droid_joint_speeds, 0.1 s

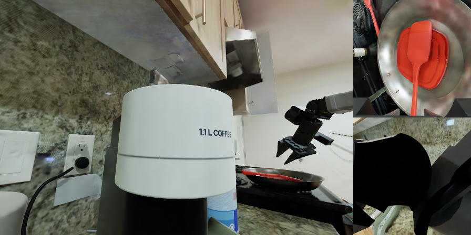R joints -39 129 128 -48 4 83, 476 -347 191, 46 -45 -76, -67 39 -64, 40. Camera 398 438 243, 65 -73 19, -75 -66 2

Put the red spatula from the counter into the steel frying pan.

[0.00, 0.00, -0.02, 0.00, 0.00, 0.00, 0.47]
